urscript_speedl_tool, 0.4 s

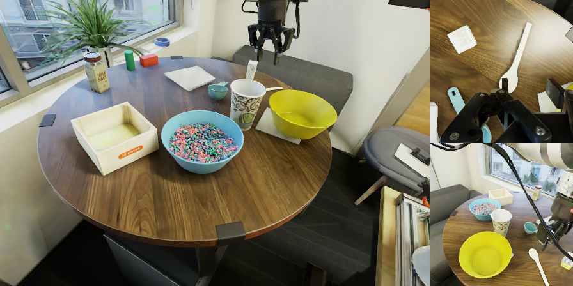R 190 279 709, 14 99 -7, 74 -16 -65, 55. Camera 391, 6 67 74, 100 -9 0

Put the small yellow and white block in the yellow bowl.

speedl(in_tool([0.088, -0.114, 0.029, 0.37, 0.30, -0.67]), a=5)
rq_move(82)
